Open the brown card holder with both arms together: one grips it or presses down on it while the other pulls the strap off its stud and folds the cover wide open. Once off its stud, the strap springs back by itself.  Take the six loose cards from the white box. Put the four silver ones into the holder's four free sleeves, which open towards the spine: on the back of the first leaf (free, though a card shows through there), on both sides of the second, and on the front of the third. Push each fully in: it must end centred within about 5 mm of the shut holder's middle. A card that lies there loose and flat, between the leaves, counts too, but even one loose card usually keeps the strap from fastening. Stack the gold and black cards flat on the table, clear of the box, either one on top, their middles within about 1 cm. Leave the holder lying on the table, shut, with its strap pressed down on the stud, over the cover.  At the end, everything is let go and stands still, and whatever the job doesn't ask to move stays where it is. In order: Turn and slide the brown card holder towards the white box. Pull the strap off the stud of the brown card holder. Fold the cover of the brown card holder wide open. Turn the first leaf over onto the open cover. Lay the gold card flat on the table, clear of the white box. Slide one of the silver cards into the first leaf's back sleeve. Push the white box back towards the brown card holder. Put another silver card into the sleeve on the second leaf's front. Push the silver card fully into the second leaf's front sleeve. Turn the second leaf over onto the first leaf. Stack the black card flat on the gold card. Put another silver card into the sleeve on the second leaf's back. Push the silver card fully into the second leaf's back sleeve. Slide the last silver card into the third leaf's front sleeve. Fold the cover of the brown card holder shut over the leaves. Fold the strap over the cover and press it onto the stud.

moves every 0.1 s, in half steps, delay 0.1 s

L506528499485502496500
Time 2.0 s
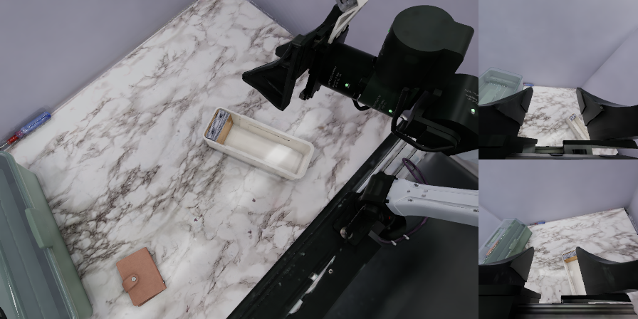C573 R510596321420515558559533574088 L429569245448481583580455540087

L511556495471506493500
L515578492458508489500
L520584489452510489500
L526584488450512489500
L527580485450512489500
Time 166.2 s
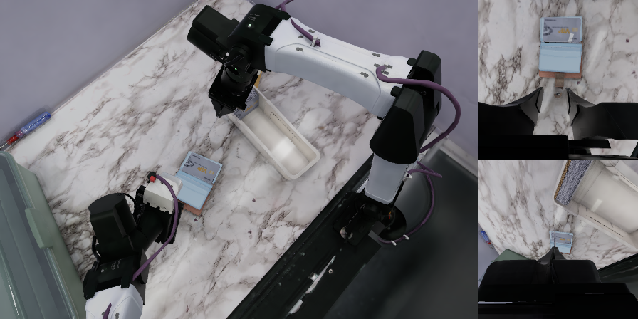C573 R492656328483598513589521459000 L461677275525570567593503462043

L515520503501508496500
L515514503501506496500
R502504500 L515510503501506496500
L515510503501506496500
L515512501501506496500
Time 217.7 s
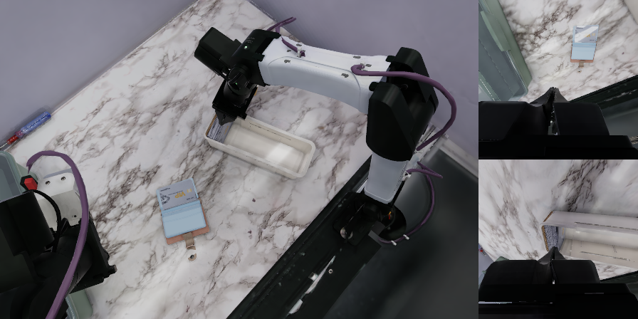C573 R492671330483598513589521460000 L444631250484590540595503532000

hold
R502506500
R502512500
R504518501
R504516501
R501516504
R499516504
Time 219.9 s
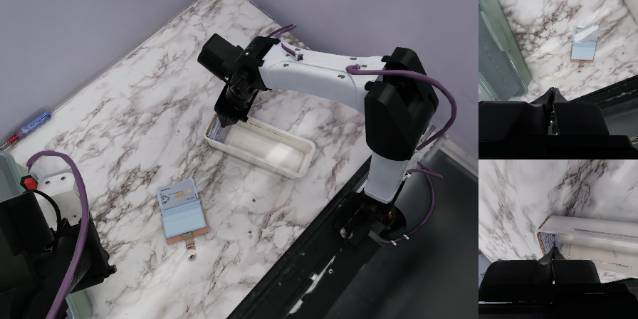C573 R493675330483598513589521459000 L444631250484590540595503532000

R498516499
R498512500
R496508501
R496506501
R496506501
R496506501
R496508501
R496506501
R498506500
R498506500
R498506500
R498506500
R498506500
R498506500
R498506500
R498506500
R503506497
R509506496
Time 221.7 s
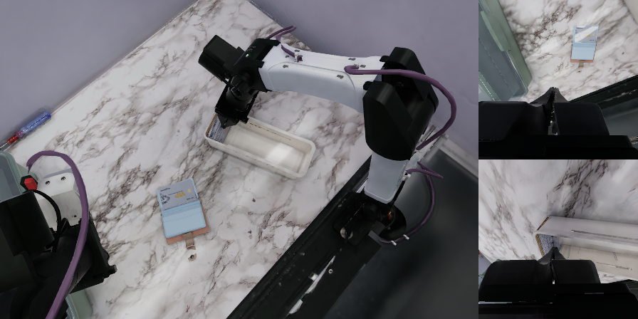C573 R493676330482598513589521460000 L444631250484590540595503532000

R517506492
R524506488
R530508487
R537508483
R542508479498500492500
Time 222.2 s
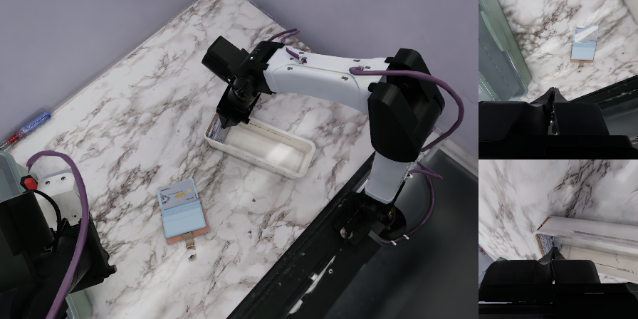C573 R493676330479597514588525460000 L444631250484590540595503532000

R550508478497500488500
R552508477497500486500
R555508474496500484500
R555508474494500485500
R554506477494500483500
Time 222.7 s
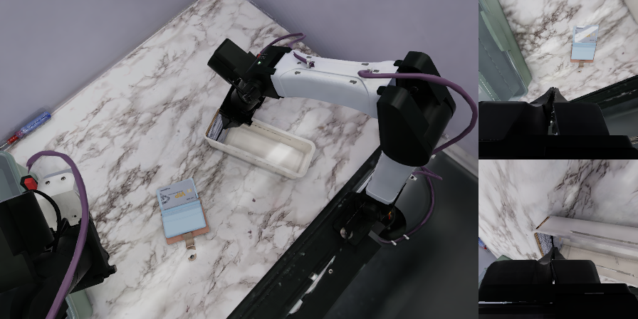C573 R494676330475595516587529460000 L444631250484590540595503532000

R544496479494500483500
R537486483494498483500
R533474484494498483500
R526462488496498484500
R519462493513504485522
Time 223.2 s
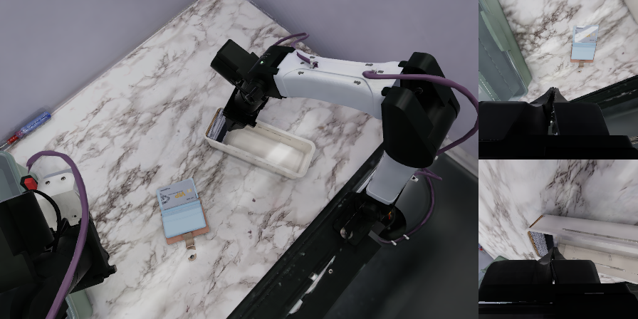C573 R497676328479597514588525460000 L444631250484590540595503532000

R512466499531510484522
R514474499543514481520
R513472495551518481500
R515466501556520484500
R515460513561524487500
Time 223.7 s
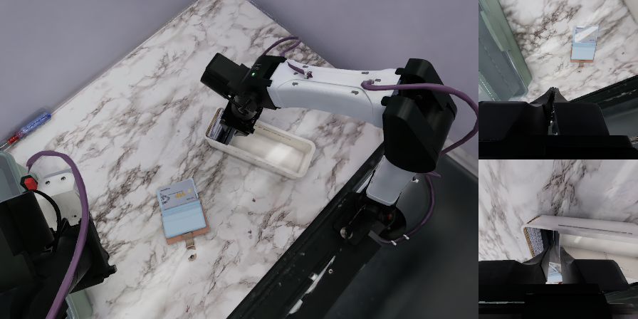C573 R498676326490596528590521462022 L444631250484590540595503532000

R515456519563526489500
R515456521565526488500
R515456521552522494500
R517460521536518497500
R519466520524514498500
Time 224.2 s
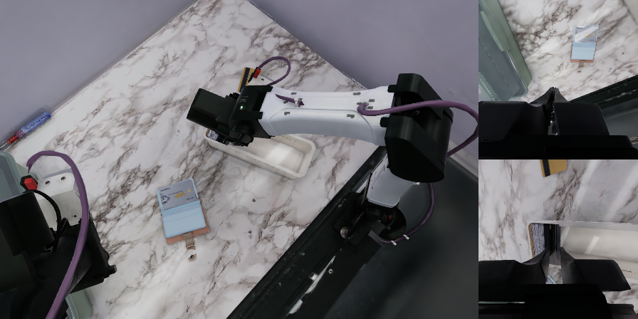C573 R498674326500584554589525462022 L444631250484590540595503532000

R518470516516510498500
R517472512512508499500
R516474508510506500500
R514476505510506500500
R511478502506504501500
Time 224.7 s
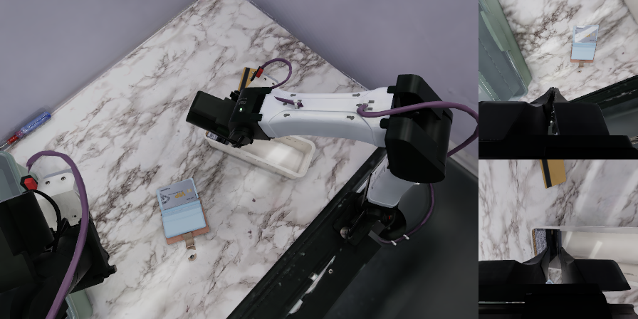C573 R499672328502580560587528460022 L444631250484590540595503532000

R508482500
R505492497
R501498496
R499502494
R497504497
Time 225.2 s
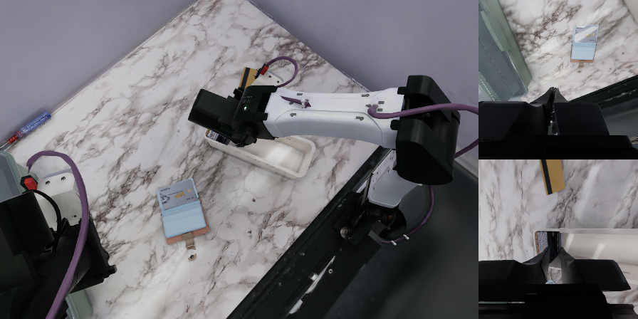C573 R500669329503578562586529459022 L444631250484590540595503532000

R498504499
R498504499
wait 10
R508512492498498499507
R513518487497498497507
R515518486498498499506
R502514491
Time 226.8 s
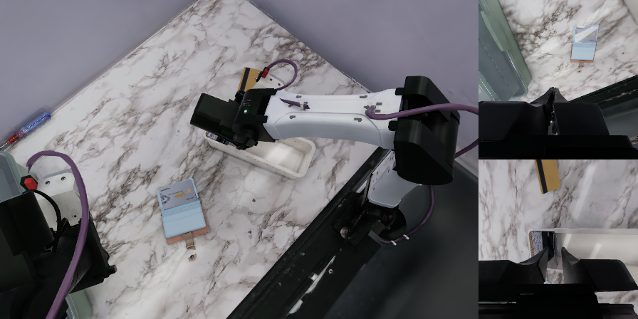C573 R502672328505579561587526459028 L444631250484590540595503532000

R493508496501498506500
R487506499502500508500
R485502499502500508500
R486506501502500508500
R488510501502500508500
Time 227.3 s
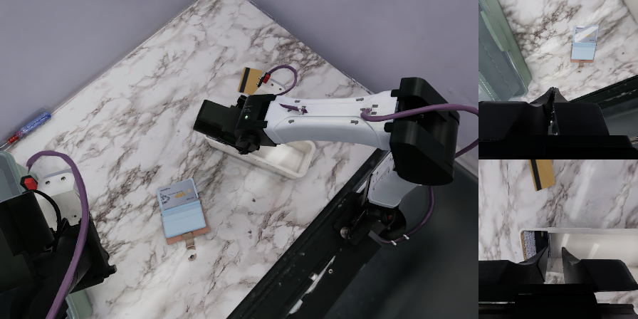C573 R504675327506579561588525459029 L444631250484590540595503532000

R488516503501500506500
R488512503
R486506503501500506500
R488504503
R490506500
